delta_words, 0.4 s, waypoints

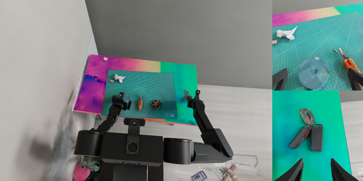R 465 1158 587, 11 79 60, 98 1 -18, 43. L -61 1092 579, 32 46 83, 93 1 -36, 94. Camera 1228, 2 86 51, 100 -2 0

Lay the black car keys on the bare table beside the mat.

R up 4 ccw 1 open 1 L right 0 open 2
